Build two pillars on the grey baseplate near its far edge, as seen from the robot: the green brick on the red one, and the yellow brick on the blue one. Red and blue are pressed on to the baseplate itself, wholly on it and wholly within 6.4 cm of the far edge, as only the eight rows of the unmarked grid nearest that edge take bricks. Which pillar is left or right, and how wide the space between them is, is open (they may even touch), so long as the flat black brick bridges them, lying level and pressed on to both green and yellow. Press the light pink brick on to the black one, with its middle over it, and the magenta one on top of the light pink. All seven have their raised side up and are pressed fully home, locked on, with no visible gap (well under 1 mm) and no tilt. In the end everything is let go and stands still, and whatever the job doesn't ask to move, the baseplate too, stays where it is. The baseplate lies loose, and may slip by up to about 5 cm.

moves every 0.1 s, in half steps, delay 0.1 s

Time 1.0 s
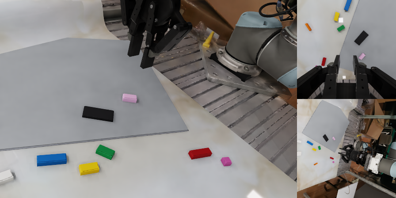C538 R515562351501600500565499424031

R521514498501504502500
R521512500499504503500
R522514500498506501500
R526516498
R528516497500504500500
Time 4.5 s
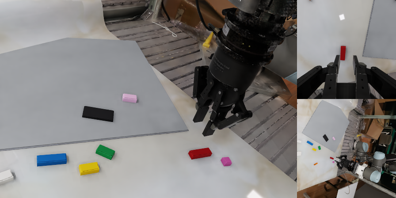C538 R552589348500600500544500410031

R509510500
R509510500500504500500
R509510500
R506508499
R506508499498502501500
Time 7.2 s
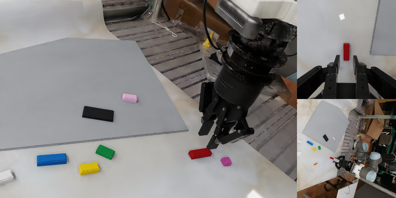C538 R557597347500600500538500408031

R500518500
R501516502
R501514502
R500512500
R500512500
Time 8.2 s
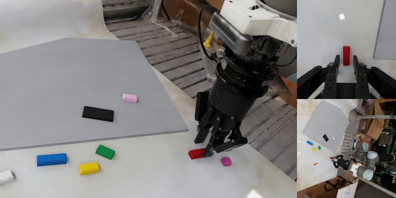C538 R557602347500600500538500408031

R500506500
R501506502
R501506502
R500506500
R500506500
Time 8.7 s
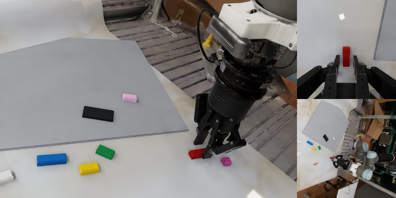C538 R557604347500600500538500408031

R500506500
R500508500
R500508500
R500506500
R500504500
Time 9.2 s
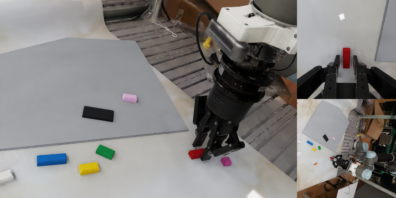C538 R557605347500600500538500408031

R500504500
R500504500500502500492
R501502502500502500492
R500502500500500500492
hold
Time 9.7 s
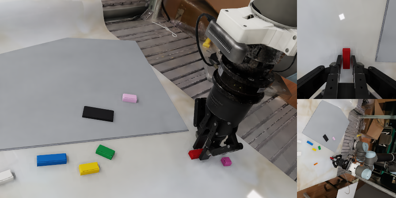C538 R557605347500600500537500407023

hold
hold
hold
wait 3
R500498500500500500478
R500498500500500500478
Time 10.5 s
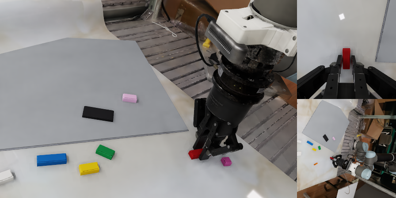C538 R557606347500600500538500407022

R500500500500500500478
R500500500500500500486
R500500500500500500486
R500500500500500500486
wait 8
R481484499
R464466496
R457468495
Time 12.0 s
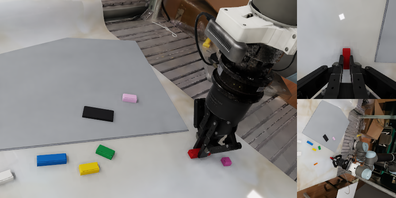C538 R555604347500600500538500407015

R464484496498500501490
R467494497
R466492495496502502490
R468492494
R469492496
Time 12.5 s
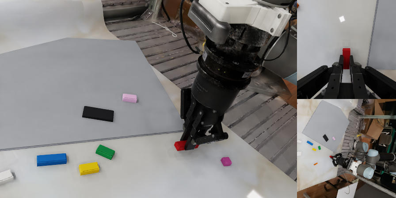C538 R547600346499600499537499407015

R470492495
R471494497498500501490
R471496497
R467496497496500502490
R466496495
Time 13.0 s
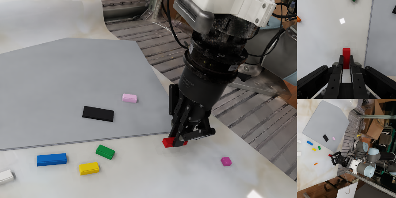C538 R540598345499600498537498407015

R466496495
R466496495498500501490
R467498497
R473498496496500502490
R473498496
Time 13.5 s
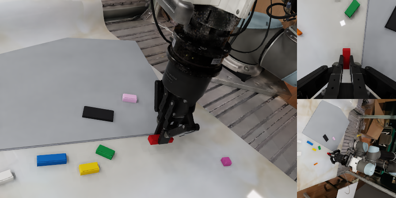C538 R533598345498600496537497407015

R473498496
R469498496497502499490
R467498497
R467498497
R466498495498500501490
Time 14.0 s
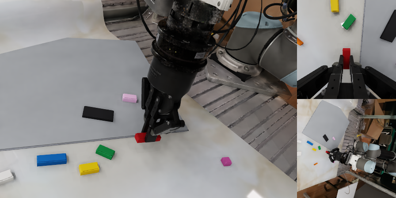C538 R526597344497600494536495407015

R469500496
R473500496
R473498496498500501490
R470498495
R466500495496500502490
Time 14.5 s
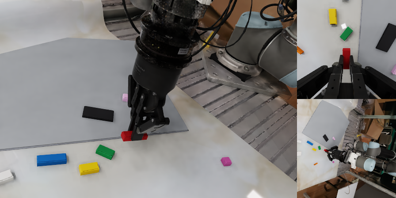C538 R519597343497600493537495407015

R466500495
R467500497
R467500497498500501490
R467500497
R471500497
